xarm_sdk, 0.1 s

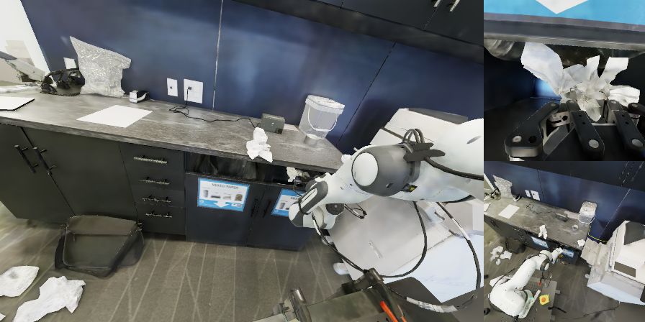R 735 -227 -116, 90 -27 -36, 25 96 -9, 31. Camera 122 343 380, 81 -26 -53, -19 -97 18
arm.set_servo_cartesian([735.0, -226.7, -116.3, -166.2, 68.4, 178.3])
arm.set_gripper_position(298)

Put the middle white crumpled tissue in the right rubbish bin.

arm.set_servo_cartesian([758.8, -235.1, -130.0, -160.1, 69.9, 184.0])
arm.set_gripper_position(1)
